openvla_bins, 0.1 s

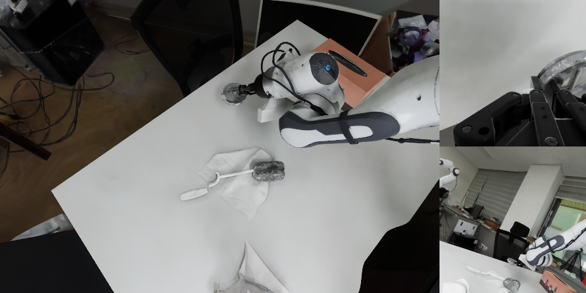R 88 -186 811, -38 -7 92, -92 18 -36, 12. Camera 722, 0 -45 -89

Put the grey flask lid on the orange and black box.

140 123 122 129 134 141 0
